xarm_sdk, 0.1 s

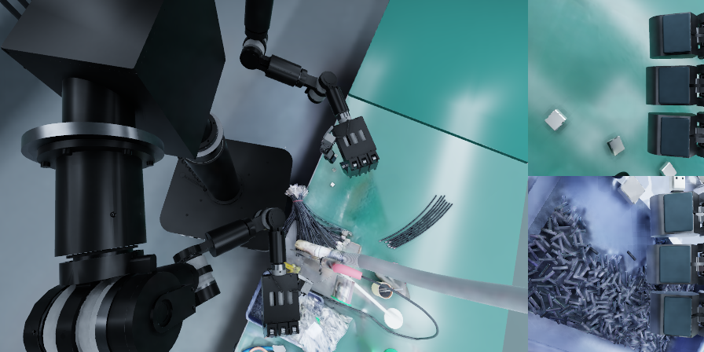R 355 -440 14, -4 6 -100, 42 91 3, 26, tips -111 -68 128, -98 -97 122, -74 -116 123, -51 -134 115. L 463 58 68, 0 12 -99, 92 -38 -5, 23, tips -112 69 128, -96 96 125, -73 116 125, -50 133 117. Base. Camera 253 -321 920, -6 31 -95, 98 19 0
right.set_servo_cartesian([355.1, -439.8, 14.4, 178.1, -3.4, 155.3])
right.set_gripper_position(195)
right.move_thumb(-111.2, -68.1, 128.5)
right.move_index(-97.9, -97.3, 121.9)
right.move_middle(-74.4, -115.9, 122.6)
right.move_ring(-51.2, -133.6, 115.2)
left.set_servo_cartesian([462.8, 57.5, 67.6, -177.4, -6.6, 67.4])
left.set_gripper_position(173)
left.move_thumb(-112.0, 69.5, 127.8)
left.move_index(-95.8, 96.5, 124.9)
left.move_middle(-73.1, 116.0, 124.9)
left.move_ring(-49.8, 133.2, 116.7)
base.move(0.0, 0.0, 0.0)

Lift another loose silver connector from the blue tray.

right.set_servo_cartesian([356.4, -440.1, 26.1, 178.1, -3.6, 155.4])
right.set_gripper_position(308)
right.move_thumb(-111.3, -65.1, 130.9)
right.move_index(-106.2, -108.1, 128.6)
right.move_middle(-82.5, -127.4, 129.1)
right.move_ring(-59.2, -145.7, 122.1)
left.set_gripper_position(166)
left.move_thumb(-112.1, 69.5, 127.8)
left.move_index(-95.5, 96.0, 124.7)
left.move_middle(-72.9, 115.6, 124.8)
left.move_ring(-49.5, 132.8, 116.6)
